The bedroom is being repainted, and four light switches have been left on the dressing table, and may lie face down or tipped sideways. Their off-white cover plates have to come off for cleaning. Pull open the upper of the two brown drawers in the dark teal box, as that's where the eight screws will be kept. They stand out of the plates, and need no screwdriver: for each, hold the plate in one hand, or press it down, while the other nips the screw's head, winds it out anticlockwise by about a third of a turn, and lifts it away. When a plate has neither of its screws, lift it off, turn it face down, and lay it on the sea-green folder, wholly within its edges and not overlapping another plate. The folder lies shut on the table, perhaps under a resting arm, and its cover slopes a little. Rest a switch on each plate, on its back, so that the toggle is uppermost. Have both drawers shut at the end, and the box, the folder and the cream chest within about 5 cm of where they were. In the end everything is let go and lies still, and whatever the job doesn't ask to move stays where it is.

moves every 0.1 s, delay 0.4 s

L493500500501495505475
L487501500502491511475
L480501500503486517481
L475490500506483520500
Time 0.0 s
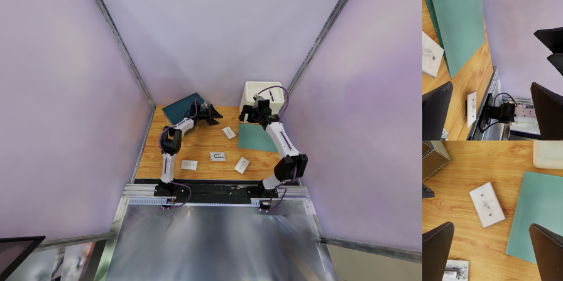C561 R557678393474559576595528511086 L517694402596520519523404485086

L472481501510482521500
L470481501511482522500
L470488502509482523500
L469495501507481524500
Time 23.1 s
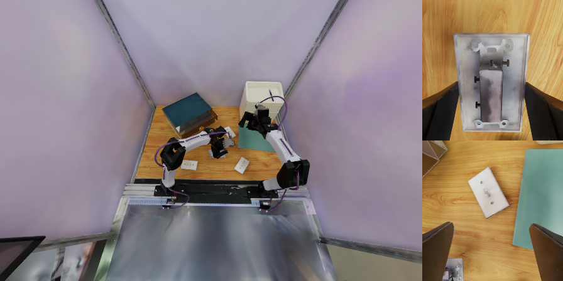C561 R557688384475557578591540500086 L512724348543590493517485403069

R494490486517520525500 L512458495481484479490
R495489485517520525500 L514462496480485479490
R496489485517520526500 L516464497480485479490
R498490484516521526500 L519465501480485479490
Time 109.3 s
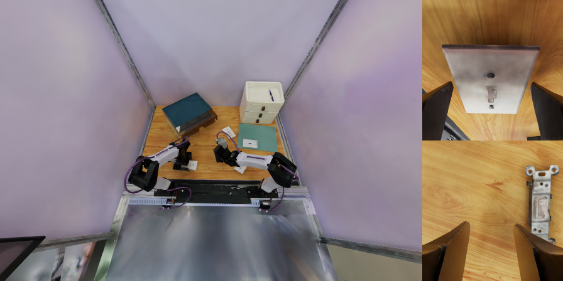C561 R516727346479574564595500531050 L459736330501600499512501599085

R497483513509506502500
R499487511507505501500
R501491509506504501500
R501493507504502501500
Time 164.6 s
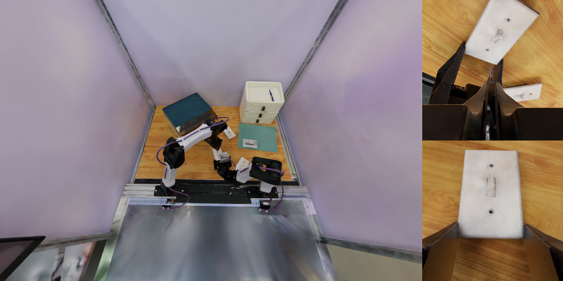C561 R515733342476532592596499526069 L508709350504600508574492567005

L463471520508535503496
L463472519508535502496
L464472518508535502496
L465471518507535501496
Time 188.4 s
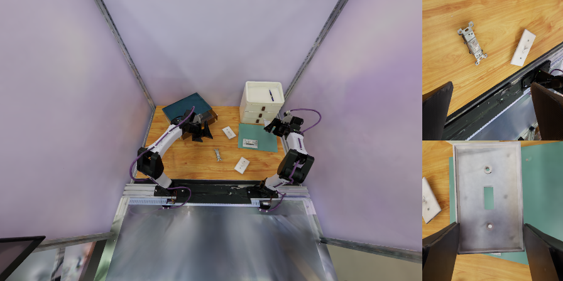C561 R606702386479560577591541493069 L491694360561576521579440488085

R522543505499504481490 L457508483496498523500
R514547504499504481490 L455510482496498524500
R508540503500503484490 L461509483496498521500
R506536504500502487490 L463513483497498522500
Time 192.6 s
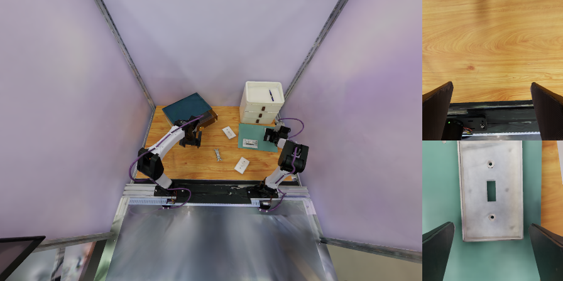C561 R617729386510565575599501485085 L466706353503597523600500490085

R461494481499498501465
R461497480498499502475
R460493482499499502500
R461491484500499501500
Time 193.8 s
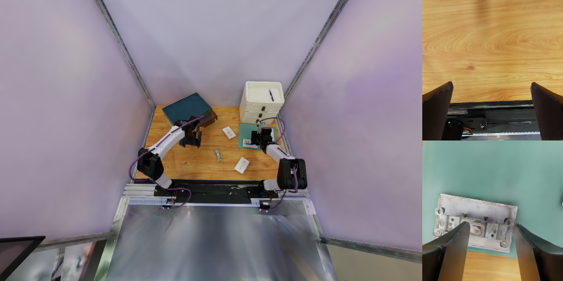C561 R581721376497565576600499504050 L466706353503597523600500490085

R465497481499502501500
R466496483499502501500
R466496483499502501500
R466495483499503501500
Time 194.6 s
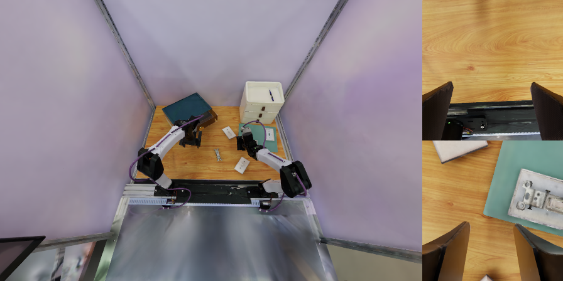C561 R552722365489567573599499515050 L466706353503597524600500490085

R462491492501502501500
R462491492500502501500
R463490492
R464491492500503501500
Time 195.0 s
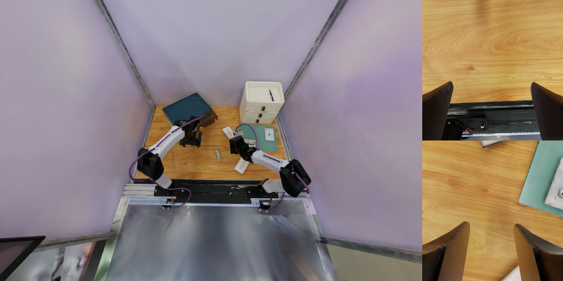C561 R539722359486568572598499520050 L466706353503597524600500490085

R469492493501503501500
R475493495501503500500
R480493497501504500500
R483492499501504500500
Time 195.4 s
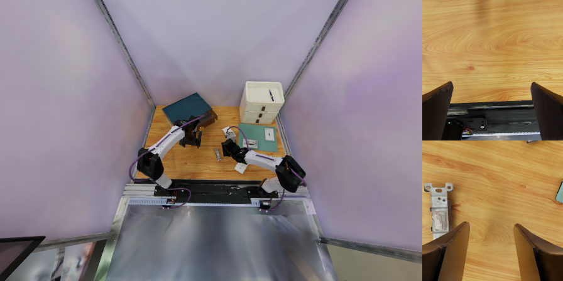C561 R526722354483569571597500524050 L466706353503597524600500490085

R488492501501504501500
R491494502501504501500
R493495503501504500500
R493496503502503500500
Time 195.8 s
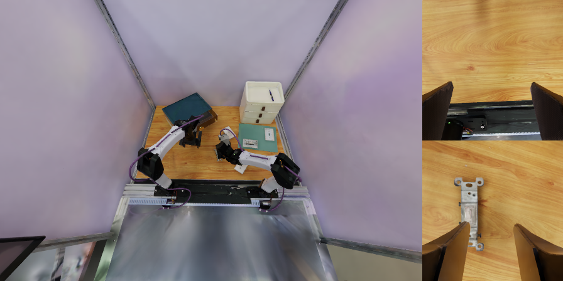C561 R518722352482569570597499526050 L466706353503597524600500490085

R491496503502503500500
R491496503502503501500
R491496503502503501500
R492494505502503502500
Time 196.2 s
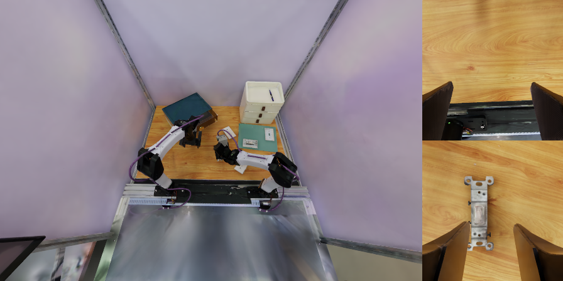C561 R515723350482570570597499526050 L466706353503597524600500490085

R493491506503503502500
R494489508503503503500
R494488508503503503500
R494489508503503503500
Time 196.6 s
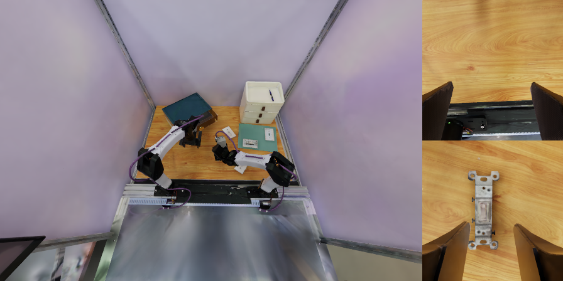C561 R514726349482571569596498527050 L466706353503597524600500490085

R494489508503503503500
R495490507503503502500
R497494505502503501500
R500498502
hold
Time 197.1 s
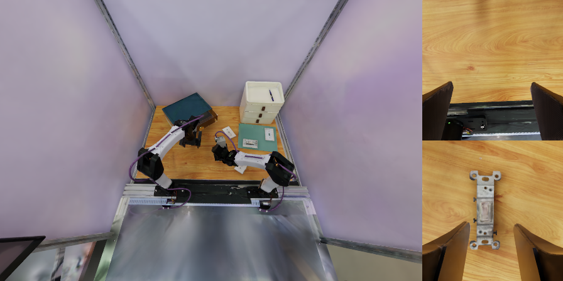C561 R513724350482570569596499526050 L466706353503597524600500490085

R501501499
R501501498
R501501498
R501501498
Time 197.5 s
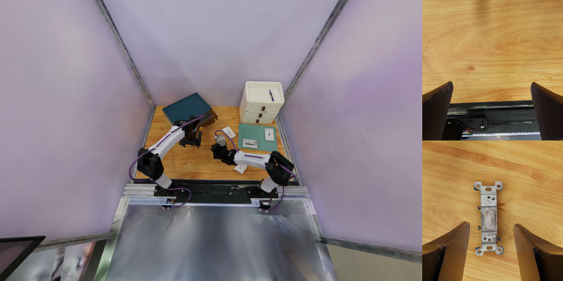C561 R512722351483568571597500523050 L466706353503597524600500490085

R501501499
R502501499
R502501499
hold
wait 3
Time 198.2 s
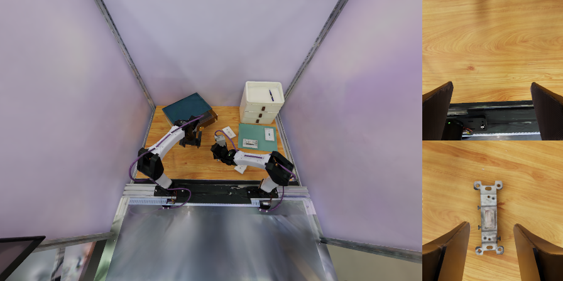C561 R512723351483568571597500524050 L466706353503597524600500490085

R497506503
R495511505
R494520506
R493524507
R493522507502500503500
R496521505502500503500
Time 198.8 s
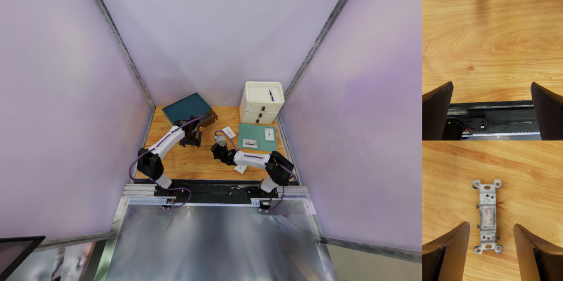C561 R513724351484569571597498524050 L466706353503597524600500490085

R500518503
R501515502
R501510502
R501508502
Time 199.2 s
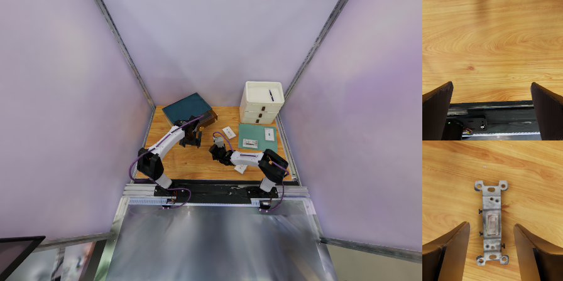C561 R511730352484569571597498524050 L466706353503597524600500490085

R503507501
R504507500
R504507500
R505507500
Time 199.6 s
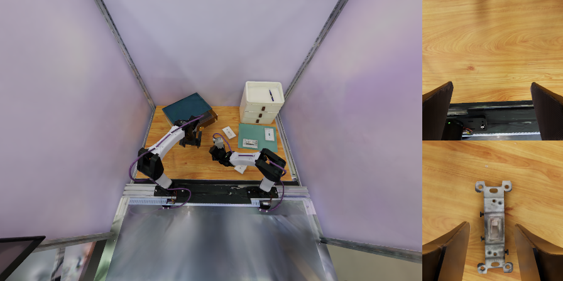C561 R510732353483568571597499524050 L466706353503597524600500490085

R504506500499500500460
R503504500500500500460
R500502500500499500470
R500501500500499500488
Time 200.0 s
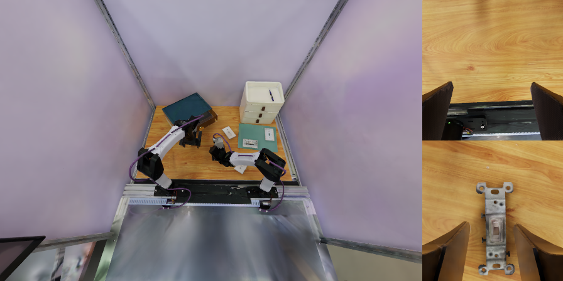C561 R510733353483568571597500524050 L466706353503597524600500490085

R500501500499499500488
R501501500499499499488
R501496499
R500492499
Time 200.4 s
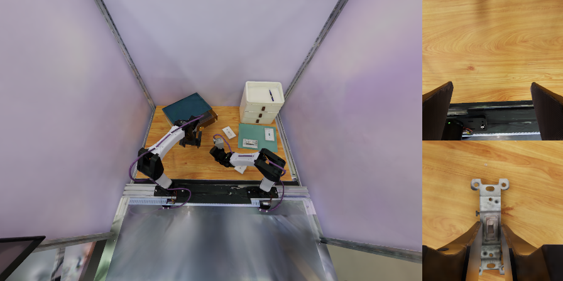C561 R511734352483568572597500524021 L466706353503597524600500490085

R500486499
R500480499
R500473499
R499467500
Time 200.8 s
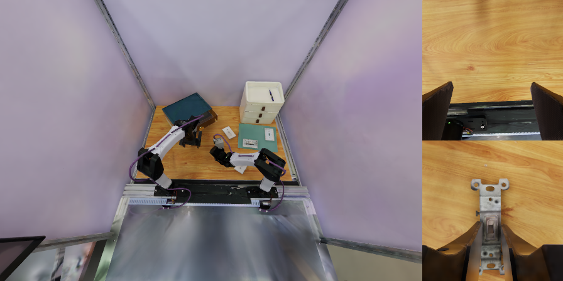C561 R511734352482568572597500524021 L466706353503597524600500490085

R497468501
R495471502501500503490
R496477502501500504490
R496480502501500503490
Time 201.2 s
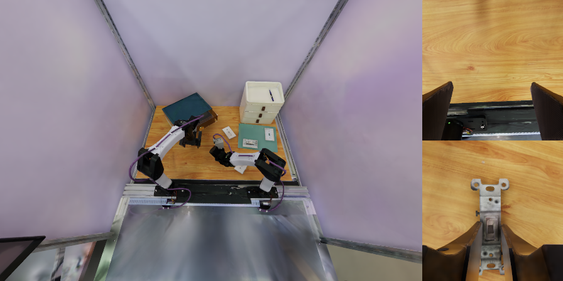C561 R512733352484569570597497524021 L466706353503597524600500490085

R495479503502500504490
R494479503502500504490
R493480503502500504490
R494486503502500504490
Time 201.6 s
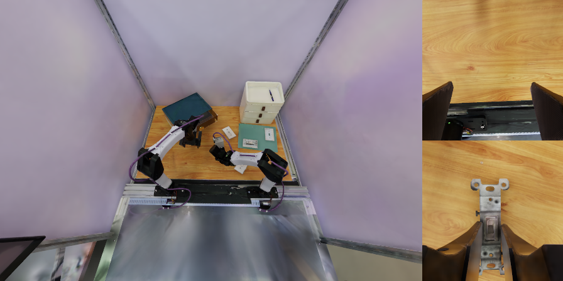C561 R512731352485570570597497524021 L466706353503597524600500490085

R498495501
R501502499
R501504499
R501504499
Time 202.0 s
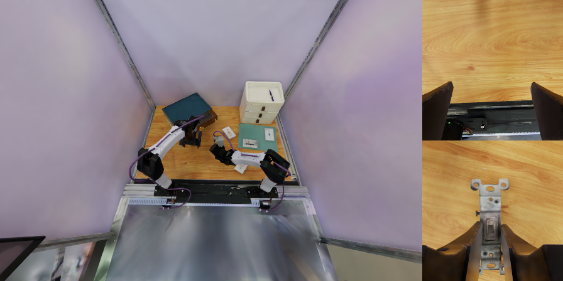C561 R510725353482568571597500524021 L466706353503597524600500490085

R501503499
R501503499
R501503499
R501503499
R501503499
R501503499
R501503499
R502491499500501499490
R502479499500502499490
R514472505500504499490
R523463512502505501490
R526463515503505502490
R534472518502505501490
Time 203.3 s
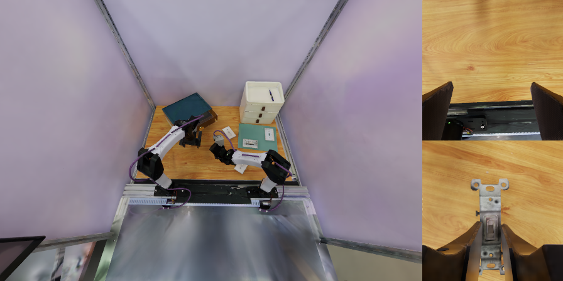C561 R511725352483569570597499524022 L466706353503597524600500490085

R537485516501503500490
R541494516500502498490
R532500509
R528498511500500499490
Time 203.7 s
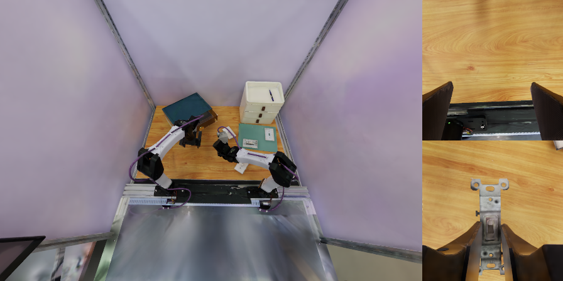C561 R517717355486567573598500519022 L466706353503597524600500490085

R528497513501500500490
R535497516502501501490
R527495514
R525493515503499501490
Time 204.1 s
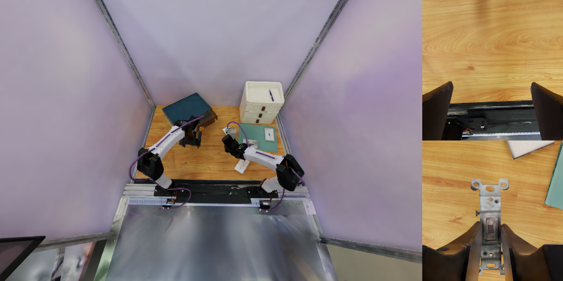C561 R530715360491568573599499513022 L466706353503597524600500490085

R524493517503499501490
R533495519503500501490
R526495516503500501490
R524494515503499501490
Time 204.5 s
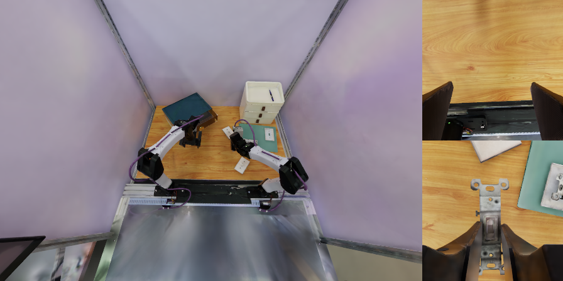C561 R541716363495568573600499508022 L466706353503597524600500490085

R524493517504498501490
R532493520504499501490
R526494517504499501490
R524493517504498501490
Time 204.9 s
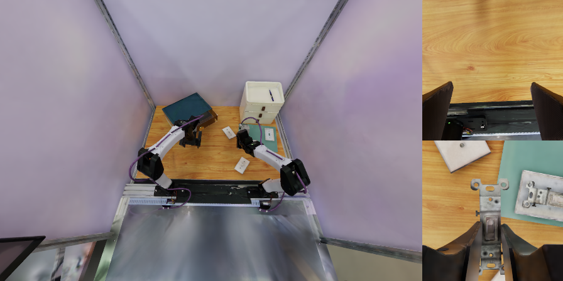C561 R552716368498568573600499504022 L466706353503597524600500490085

R524493518504498501490
R532493521504499501490
R526494518504500501490
R524494519504498501490
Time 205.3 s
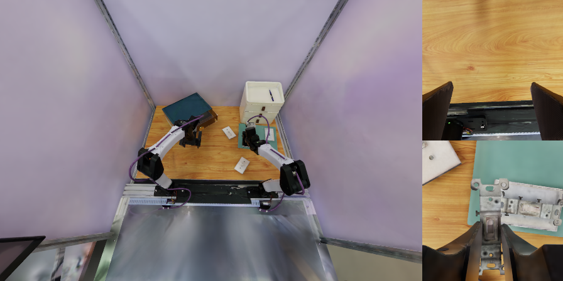C561 R563716372501568573600499500022 L466706353503597524600500490085

R524495521504498501490
R532496525503499501490
R525495523503499500490
R524491526505498500490
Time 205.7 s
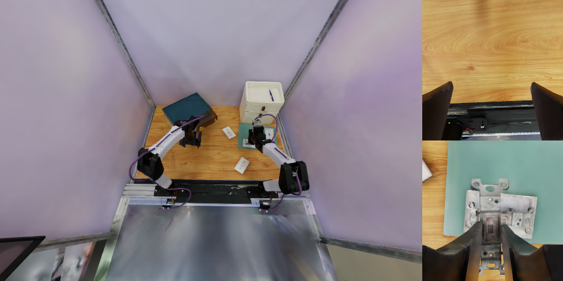C561 R574715375503567574600499496022 L466706353503597524600500490085

R525486529506498500490
R532486533507499500490
R527487529506499500490
R526488528506498500490
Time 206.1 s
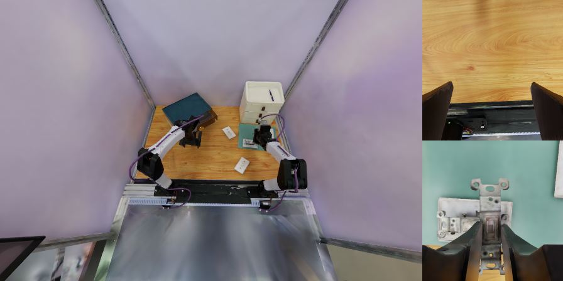C561 R585718377505569572600500493022 L466706353503597524600500490085

R527488529506498500490
R534487532506499500490
R541489533506500500490
R541490532506500499490
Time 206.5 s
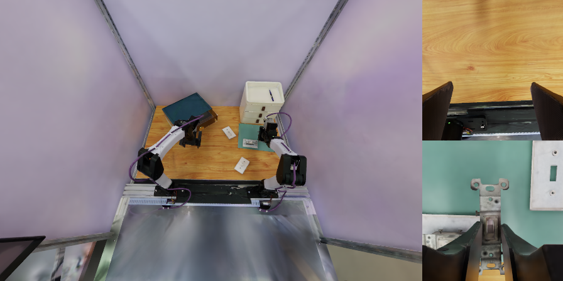C561 R595718382508568573599500489022 L466706353503597524600500490085

R532491530506498499490
R531495529506498499490
R528499528506498499490
R523498526506498499490
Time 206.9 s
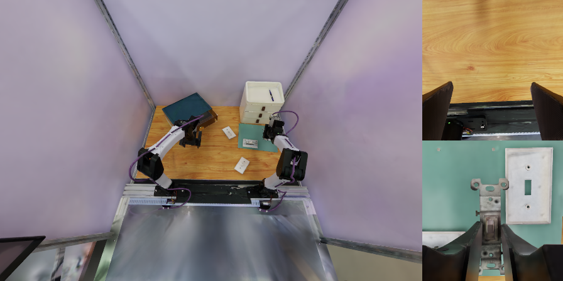C561 R607717387510568573599501485022 L466706353503597524600500490085

R517504522506498499490
R510505520506497499490
R507505520507497499490
R505503517506497499490
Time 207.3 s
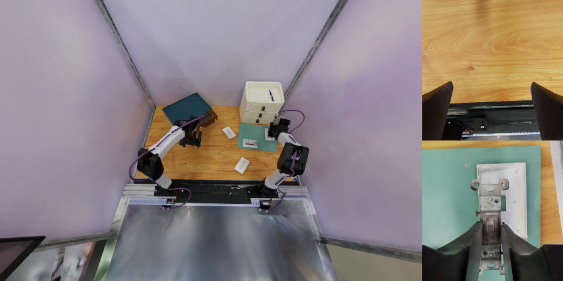C561 R617720391512567573598501483022 L466706353503597524600500490085

R503504514505497499490
R502505511505497499490
R501508510504497500490
R500512507503498500490
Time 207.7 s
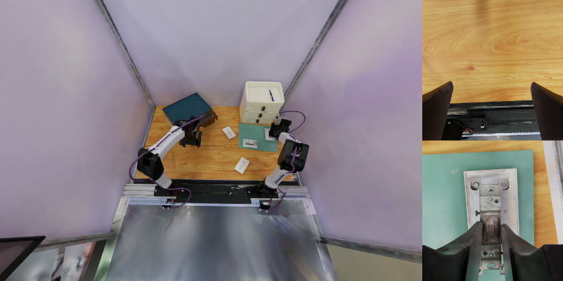C561 R619723394512566574598501483022 L466706353503597524600500490085

R500511506
R500510506
R500509506502498500490
R500509506502498500490
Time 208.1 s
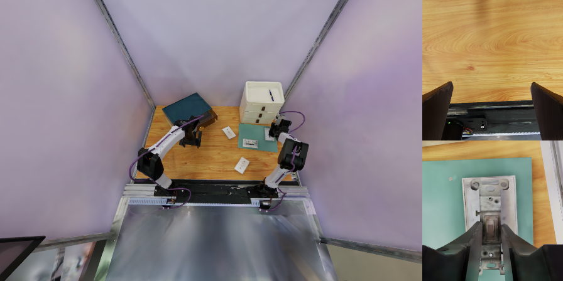C561 R619725395513564576599501483022 L466706353503597524600500490085

R499508505
R499506505
R500504506
R500504506
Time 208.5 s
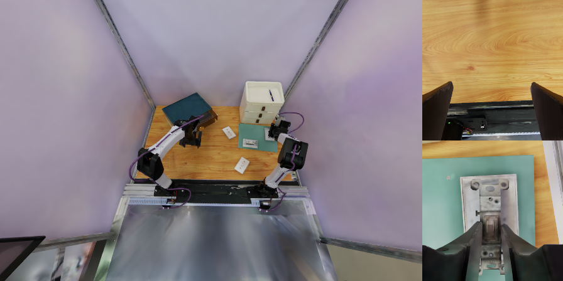C561 R619727395513564576599501483022 L466706353503597524600500490085

R500504505
R499503504
R499501503
R500499502
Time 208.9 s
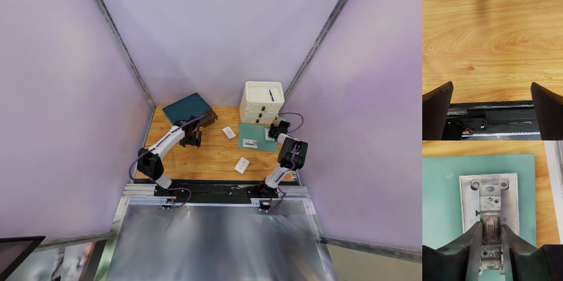C561 R619727395513564576599501483022 L466706353503597524600500490085

hold
hold
hold
hold
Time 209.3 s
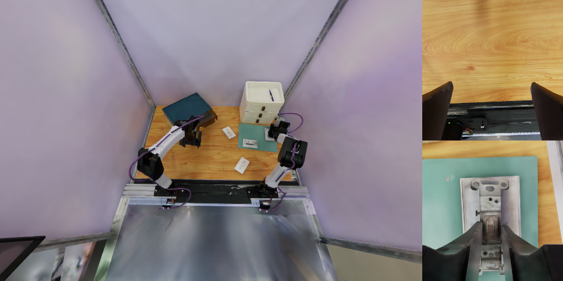C561 R619728396511563577599501485022 L466706353503597524600500490085

hold
R500500500500500500525
R500500500500500500525
R500500500500500500522
hold
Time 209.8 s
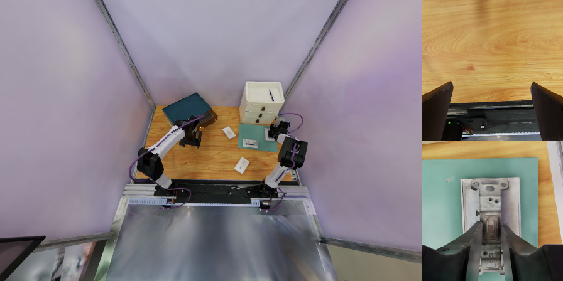C561 R619728396511563577599501485022 L466706353503597524600500490085

R500494499
R500489499
R500481499
R500474500
